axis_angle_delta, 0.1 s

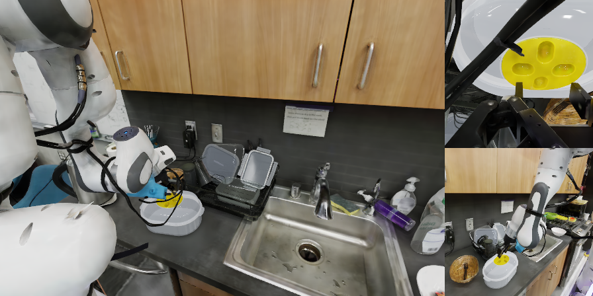R 467 149 285, 39 7 -92, -19 98 -1, 56. Camera -53 -329 820, 81 36 -47, 38 -92 -5

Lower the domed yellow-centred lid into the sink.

position: 0.1 0.0 -2.0; rotation: 0.77 0.64 0.00 0.4; gripper: 4.6
